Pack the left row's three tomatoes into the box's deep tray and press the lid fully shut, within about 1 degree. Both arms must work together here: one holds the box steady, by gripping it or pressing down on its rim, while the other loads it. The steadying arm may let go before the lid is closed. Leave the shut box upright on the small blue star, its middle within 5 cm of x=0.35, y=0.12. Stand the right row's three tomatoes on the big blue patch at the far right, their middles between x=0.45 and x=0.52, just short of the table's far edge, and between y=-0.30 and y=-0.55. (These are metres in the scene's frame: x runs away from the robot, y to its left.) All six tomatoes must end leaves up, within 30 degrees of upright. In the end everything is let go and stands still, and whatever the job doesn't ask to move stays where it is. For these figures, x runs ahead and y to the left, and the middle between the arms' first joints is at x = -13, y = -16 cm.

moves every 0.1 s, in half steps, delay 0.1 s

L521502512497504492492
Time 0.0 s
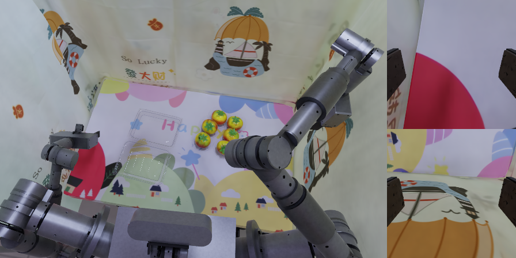C566 R606699350498600502511498599078e539613290 L397769367508582557599497490076e378764258

L535510523490508485492
L558512538488512477484
L575512548487514473484
L586514553488514477484
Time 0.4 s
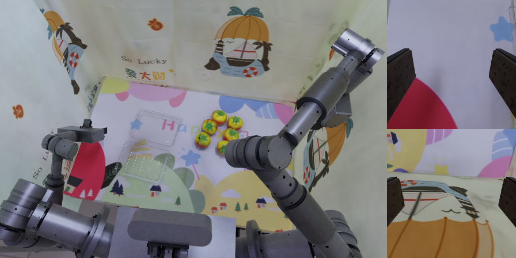C566 R606699350498600502511498599078e539613290 L410771374526583549596481481058e380766269

L589516559488514483484
L582516556489512491487
L576516550490508497492
L561516542492506503500
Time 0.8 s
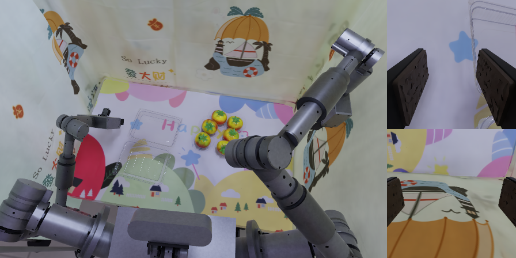C566 R606699350498600502511498599078e539613290 L429774385537584539592471474038e385767286

L550514535494504505500
L535512526494502505500
L524510520496500504500
L507508511
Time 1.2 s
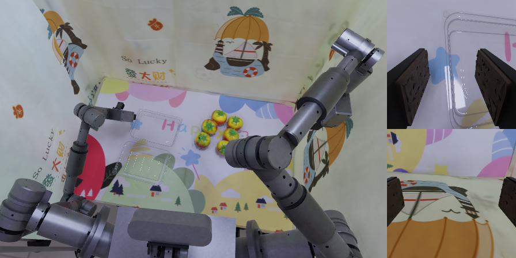C566 R606699350498600502511498599078e539613290 L439775390535587535592474472037e389766295

L494506503
L492506501
L492508501
L492506501
L492506501
L494504503
L496504500
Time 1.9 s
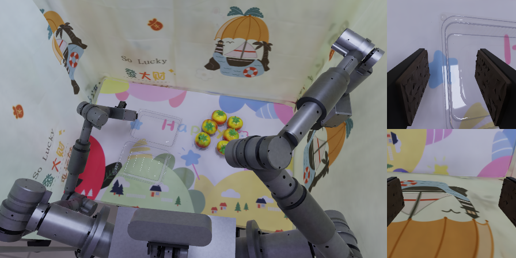C566 R606699350498600502511498599078e539613290 L439776391535587535592474472037e390765296

hold
hold
L496522496
L493544491
L499550490
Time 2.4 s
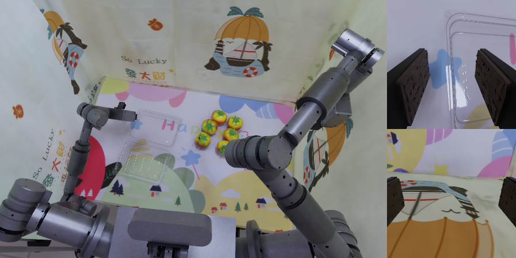C566 R606699350498600502511498599078e539613290 L437781390535587535593474473037e389766292

L507548493
L510538495
L508530495
L504516498
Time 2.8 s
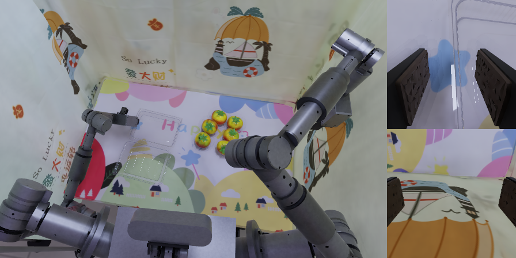C566 R606699350498600502511498599078e539613290 L439789389535587535593474473037e389767288

L500504500
hold
hold
R475508507 L500502498500500500492
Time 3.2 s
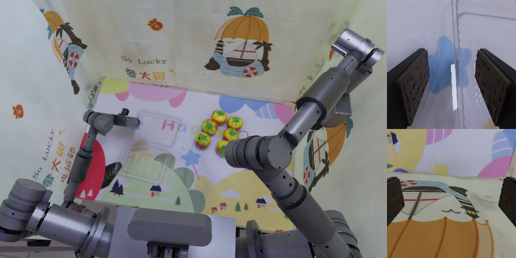C566 R606699350498600502511498599078e538614289 L439789389534587535593474473037e389767287

R447516514 L500502498500500500492
R424528522500486500500 L500500500500500500484
R411538530500472500500 L500500500500500500484
R423548534502446502500 L500500500500500500487
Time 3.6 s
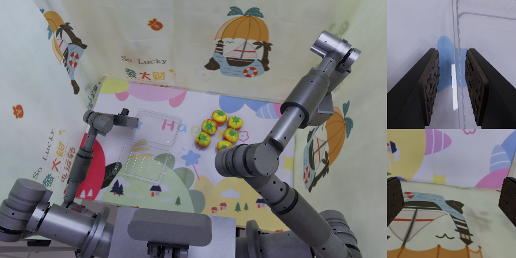C566 R591705354498600502501498600078e534617287 L439789389534587535593474473017e389767287

R439554537504426504500 L500500500500500500489
R451556535504420504500 L511500509500498500493
R457554535504418504500 L522498518500496500493
R459554534506418503500 L535496528500496500495
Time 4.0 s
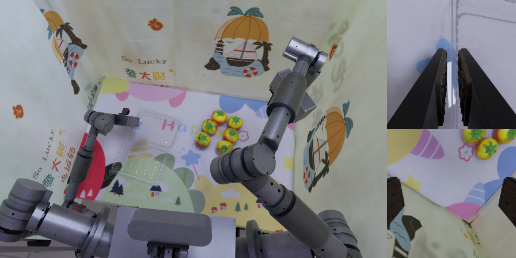C566 R580717363494600504442493581078e534618288 L441789391534587536593474475008e391767289

R459554532506418503500 L544498536500496500495
R459554532508418501500 L548498537
R459556534508418501500 L548498537500496500493
R459556532510418501500 L538498532
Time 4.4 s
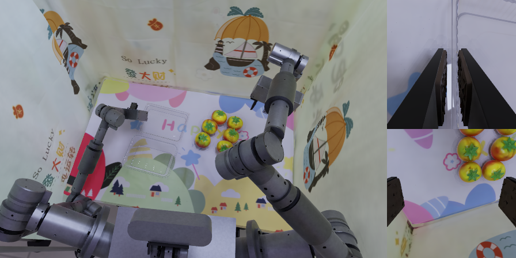C566 R570730371490599505403489520078e539617294 L452789399533587536594474478008e396765296

R461554530512418501500 L529500523
R461554528516418496500 L515500512
R459554526519418494500 L504498504
R458554523519420490500 Le488498503
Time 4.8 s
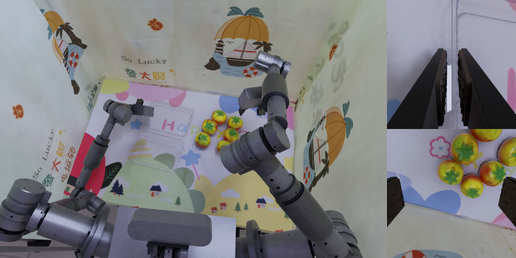C566 R562740377489599510407493463078e541618298 L454789402533587537594474478008e398765300

R458556521521420488500 Le486498503
R460554522523420486500
R460554520520420484500
R458554521520420482500
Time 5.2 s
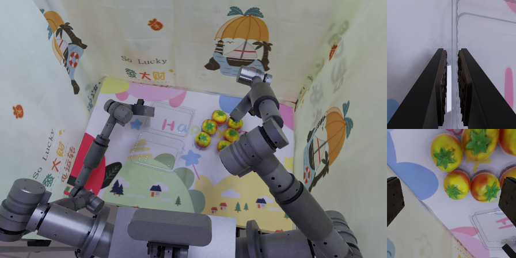C566 R553752382491598520448512415078e541620300 L455789401533587536594474478008e397764300

R458556521520422480500
R462554520518430480500
R466554520516436480500
R474552519512450483500
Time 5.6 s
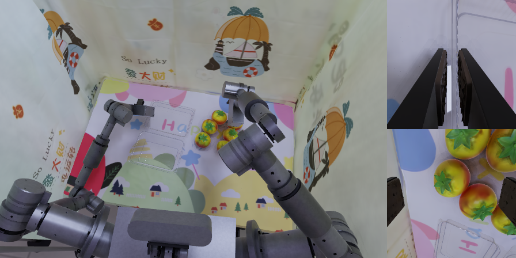C566 R545764388492595529504530405078e541624304 L455789401533587536594474478008e397764300

R480552516509464487500
R487544513505480493500
R493536511502492498500
R499520506
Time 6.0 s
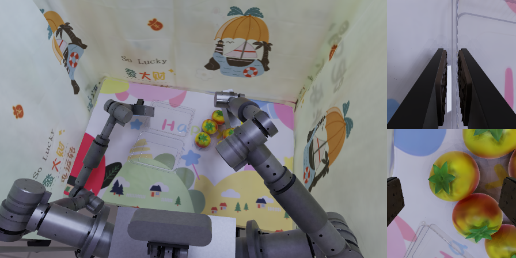C566 R542773391493594532523533408078e540629309 L455789401533587536594474478008e397764300

R502506500
hold
hold
L500500500500498500529
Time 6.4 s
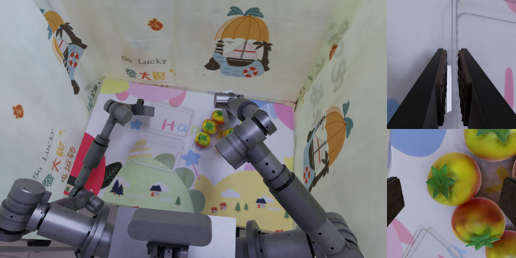C566 R542774391493594532523533408078e540631310 L455789401533587536594474478015e397764300

L500500500500498500529
L494474503500500500514
L486450503
L478438480504498500500
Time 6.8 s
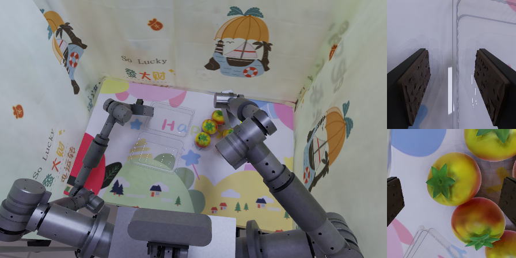C566 R542774391493594532523533408078e540631310 L454784401533587536594474478036e396765299

L473436455508498497500
L470466423512498495500
L469492399513498493500
L468506387511498493500
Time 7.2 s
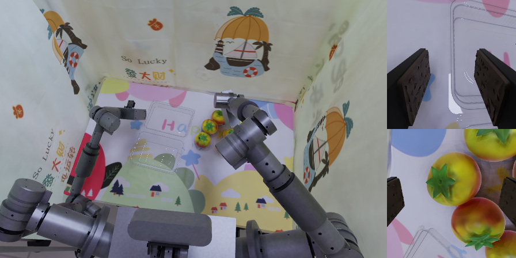C566 R542774391493594532523533408078e540631310 L447775387536582544593472477036e393766286

L470506387512498495500
L471508394510498495500e449480340
L474510404509498493500e442464347
L475510420508498495500
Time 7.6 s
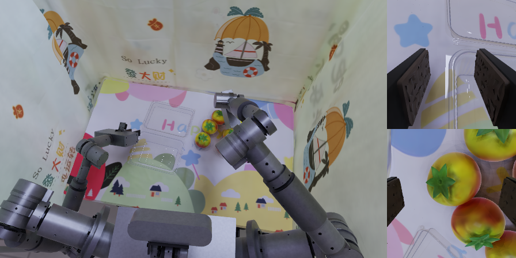C566 R542774391493594532523533408078e540631310 L442775365540575552592470474036e386764254

L479510432506498497500
L483508450504498498500
L486508461502498498500e471462437
L494502481e475478470
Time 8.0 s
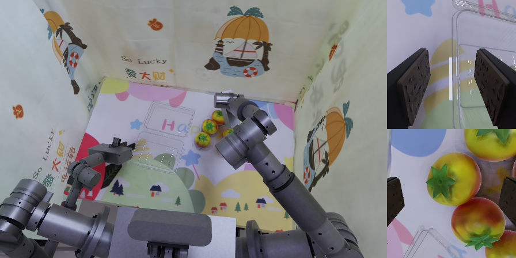C566 R542774391493594532523533408078e540631310 L439775354541572556591468473036e381756234

L495504492
hold
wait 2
R493524507494494499500 L507520491
R487550511488486497500 L514542480
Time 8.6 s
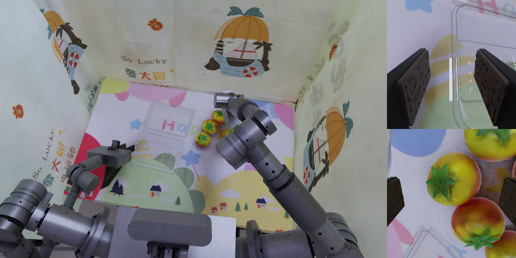C566 R541775392492595531525532408078e541633312 L440777353541571557591468473036e379753229

R491558511490490497500 L510544483
R495556513496496498500 L509536491
R497546510 L504518498
R499536506 L500504500
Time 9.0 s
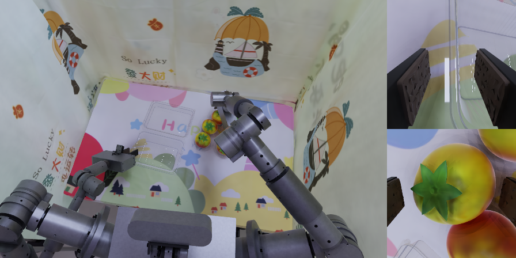C566 R539787394492596526530527409078e541641318 L441785350541572556591469474036e379750225

R498518504 Le488500503
R500504500 Le488500503
hold
hold
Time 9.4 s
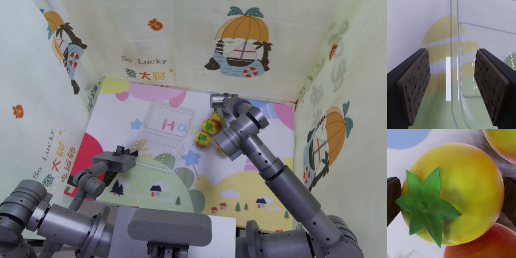C566 R539789395492596526530527409078e541644319 L441785350541573555591469474036e378750225

hold
R500500500500502500492 L500500500500498500492
R500500500500500500492 L500500500500498500492
R500500500500500500484 L500500500500500500484
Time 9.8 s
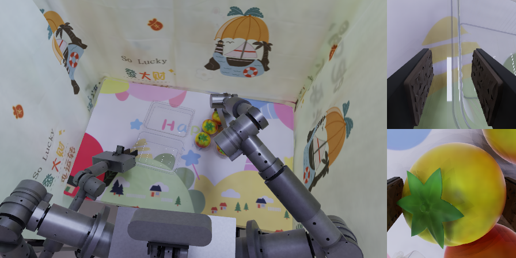C566 R539789395493596526530527408071e541644319 L441785350540572556591469474024e378750225

R500500500500500500484 L500500500500500500484
R500500500500500500484 L500500500500500500488
R500502500498500500492 L500500500500500500489
R500500500500500500492 L500500500500500500491
